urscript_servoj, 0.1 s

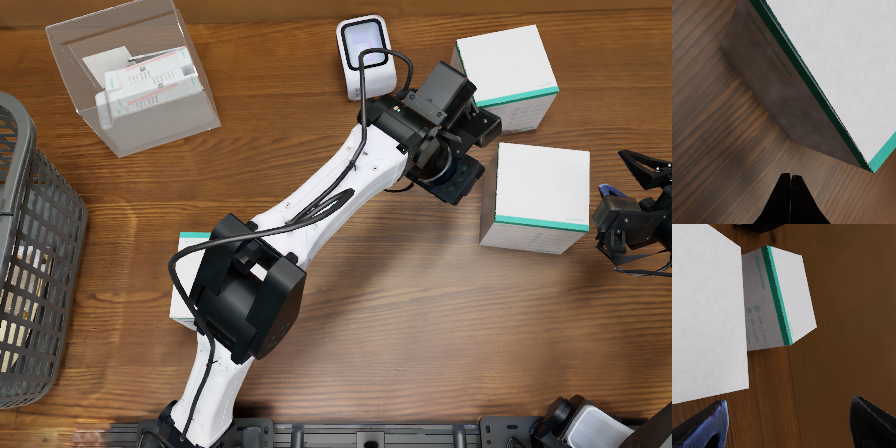R joints -37 78 39 -1 -58 -105, 343 -331 199, 85 42 -33, 42 -15 90, 59. L joints -40 127 111 -52 24 -2, 351 -135 139, 0 -54 -84, -68 -62 40, 0. Camera 30 24 915, 33 3 -94, -1 -100 -4
servoj([-0.6543, 1.3681, 0.6881, -0.0200, -1.0083, -1.8297]) # right
rq_move(107) # right
servoj([-0.6934, 2.2158, 1.9395, -0.9148, 0.4165, -0.0380]) # left
rq_move(255) # left

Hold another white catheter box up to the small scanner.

servoj([-0.7167, 1.3608, 0.6177, 0.0583, -0.9827, -1.9392]) # right
rq_move(106) # right
servoj([-0.6834, 2.3324, 2.1362, -0.9580, 0.4722, 0.0014]) # left
